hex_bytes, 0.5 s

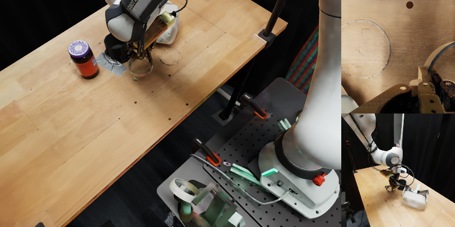R -79 721 584, 22 98 -4, -69 13 -72, 5. Camera 770, 0 89 45, 100 0 0

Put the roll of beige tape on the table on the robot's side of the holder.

7C2801858800800800FF6
